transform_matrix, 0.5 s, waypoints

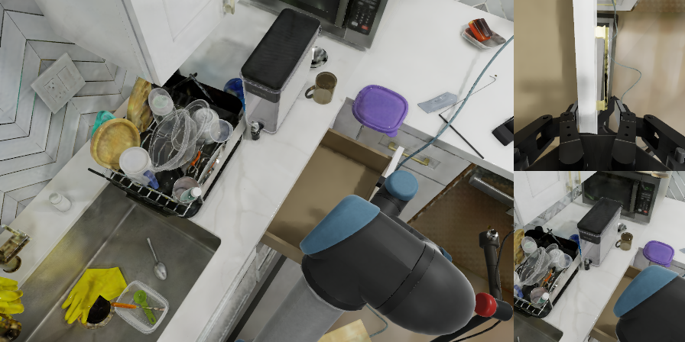R 389 -427 -70, -1 1 -100, -78 -63 0, 44. Camera 162 31 1048, 42 -15 -90, -35 -94 0
matrix: 0.630 -0.777 -0.006 0.389 -0.776 -0.630 0.008 -0.427 -0.010 0.000 -1.000 -0.070; gripper: 0.044

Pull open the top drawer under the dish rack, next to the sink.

matrix: 0.618 -0.786 0.008 0.393 -0.786 -0.618 0.003 -0.426 0.003 -0.009 -1.000 -0.040
